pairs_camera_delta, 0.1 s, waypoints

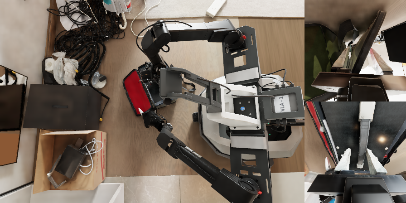R 26 -131 1072, -5 14 99, 91 -40 10, 43. L -56 41 1129, -54 -51 67, -84 38 -39, 60. Camera 1193, 0 -18 -98

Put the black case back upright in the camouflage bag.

R: position x=+10 y=-2 z=+6 rotation rx=+0.6 ry=+1.6 rz=-0.5 grip=+7 | L: rotation rx=-0.1 ry=+0.1 rz=+0.0 grip=+1
